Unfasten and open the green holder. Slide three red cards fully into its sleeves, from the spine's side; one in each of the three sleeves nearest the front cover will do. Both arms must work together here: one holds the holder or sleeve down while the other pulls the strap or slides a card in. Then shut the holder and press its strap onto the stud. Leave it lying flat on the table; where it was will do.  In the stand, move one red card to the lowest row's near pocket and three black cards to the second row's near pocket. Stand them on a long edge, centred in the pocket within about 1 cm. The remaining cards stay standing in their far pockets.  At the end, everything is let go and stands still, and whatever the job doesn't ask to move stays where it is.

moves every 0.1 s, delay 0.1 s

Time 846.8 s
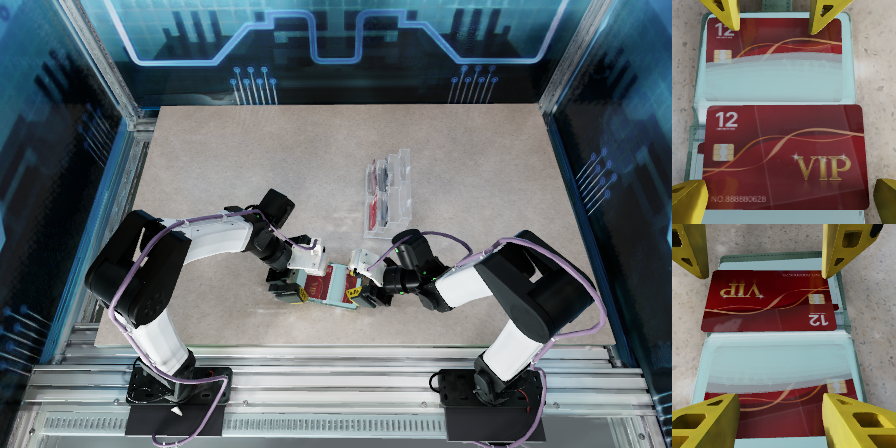C559 R504726352420558519522499598040 L483725354555583488482498402084

R501502499 L505495505502500498500
R501502499 L505495504
R501502499 L501498501
R501502499 L499500498
R501502499 L499500498
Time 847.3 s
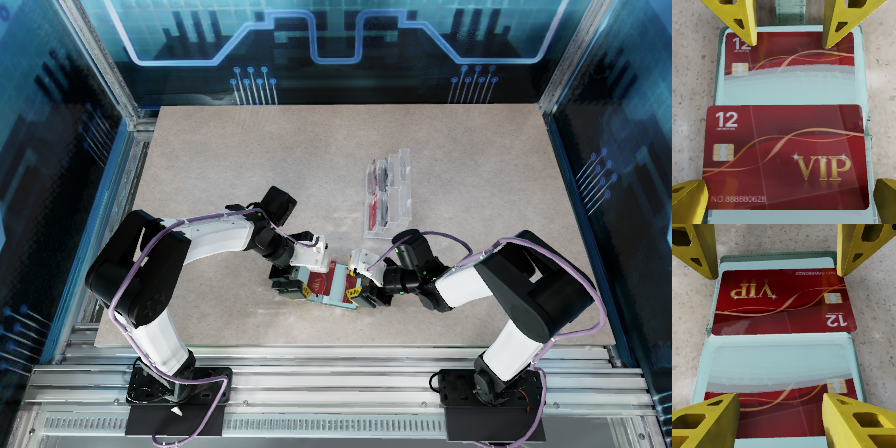C559 R504726352420558519522499598040 L485724355556582491482501402084

R501502499 L499500498
R501502499 L499500498
R501502499 L499500498
R501502499 L499500498
R501502499 L499500498
R501502499 L499500498
R501502499 L499500498
R501502499
R501502499 L500501498
R501502499 L500502498
R501502499 L500503498
R501502499 L499503498
R501502499 L499505497
R501502499 L499505497
R501502499 L499505497
R501502499 L499505497
R501502499 L499505497
R501502499 L499505497
R501502499 L499505497
R501502499 L499503498
R501502499 L500502499
R501502499
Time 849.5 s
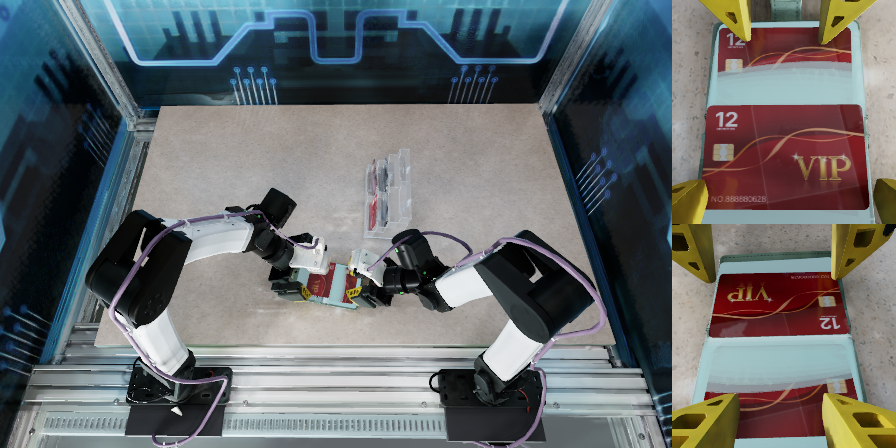C559 R504726352420558519522499598040 L484725355556582490482501402084

R501502499
R501502499
R501502499
R501502499
R501502499 L500501499
R501502499 L500502500
R501502499
R501502499
R501502499
R501502499
